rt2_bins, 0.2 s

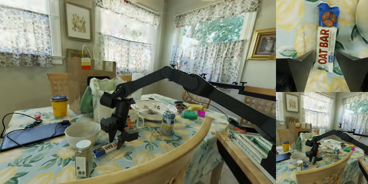R 516 -114 16, 13 15 -98, 84 -54 3, 47. Camera 365 348 356, 14 -97 -21, -99 -16 7

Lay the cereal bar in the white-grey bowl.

0 128 128 128 128 128 128 137
